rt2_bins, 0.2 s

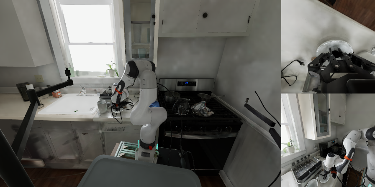R 394 394 27, 21 12 -97, -51 86 0, 33. Camera -655 -66 705, 90 17 -39, 18 -98 0

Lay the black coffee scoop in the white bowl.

0 128 128 128 128 128 128 120
